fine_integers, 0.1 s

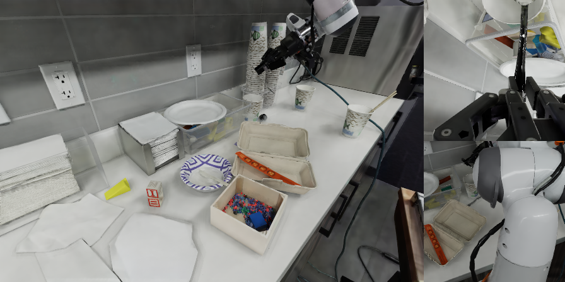R 669 -281 236, 64 45 -62, -67 73 -15, 16. Camera 376 502 430, 46 -71 -54, -84 -55 0
66913,-28094,23560,-8871,20728,2296,1644

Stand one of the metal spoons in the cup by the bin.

70953,-27977,25932,-6311,20011,2745,14
